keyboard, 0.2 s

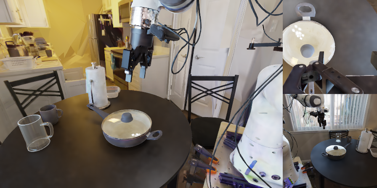R -22 158 483, -15 99 -4, -53 -11 -84, 81. Camera 527, 0 41 91, 100 1 0

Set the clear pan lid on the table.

> a4 f14 w11 l1
